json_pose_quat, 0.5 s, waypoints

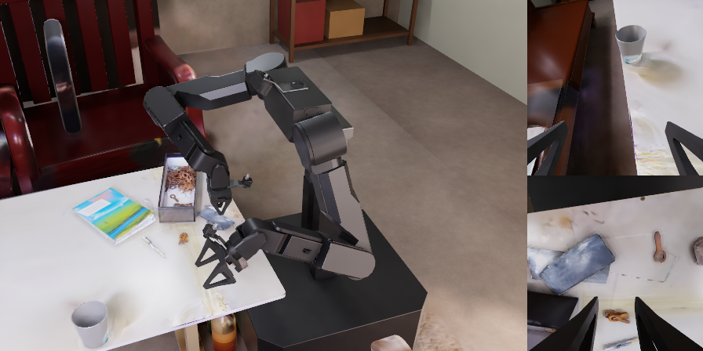R 332 -56 102, -1 -1 -100, 8 100 -1, 36. L 465 299 183, 85 7 -53, -1 -99 -15, 99. Base. Camera 652 1352 1214, -26 -78 -56, -95 31 0
{"right": {"position": [0.332, -0.056, 0.102], "rotation": [0.003, -0.039, -0.999, 0.005], "gripper": 0.036}, "left": {"position": [0.465, 0.299, 0.183], "rotation": [0.063, -0.873, 0.042, -0.481], "gripper": 0.099}, "base": [0.000, 0.000, 0.000]}

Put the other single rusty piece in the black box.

{"right": {"position": [0.311, -0.011, 0.084], "rotation": [-0.002, 0.095, -0.995, 0.003]}, "left": {"rotation": [0.063, -0.873, 0.042, -0.482]}, "base": [0.000, 0.000, 0.001]}
